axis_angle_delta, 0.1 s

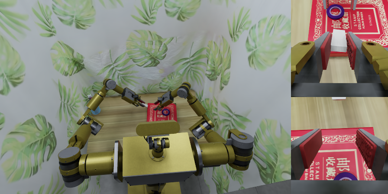R 494 -57 173, 10 56 -82, 98 -17 0, 49. L 512 45 196, -11 -69 -72, -99 15 1, 21. Camera -193 46 1306, 57 -2 -82, -7 -100 -3

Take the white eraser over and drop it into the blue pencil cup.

right position: 0.0 -0.3 0.4; rotation: 0.12 0.51 -0.85 0.2; gripper: 5.0
left position: 0.3 1.3 0.2; rotation: 0.98 0.04 0.20 2.3; gripper: 1.5
